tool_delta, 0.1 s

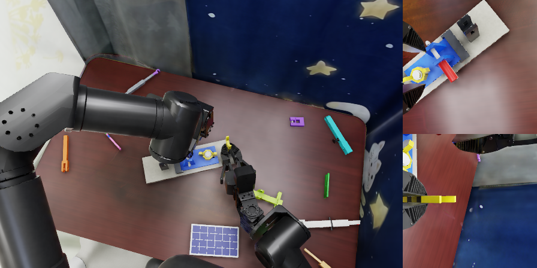R 80 906 299, -22 34 91, 97 0 23, 8. L -24 857 295, 1 100 0, 43 0 90, 45. Camera 969, 0 93 36, 100 0 0

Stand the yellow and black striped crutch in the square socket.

R493499502500500500492 L500500500500500500501
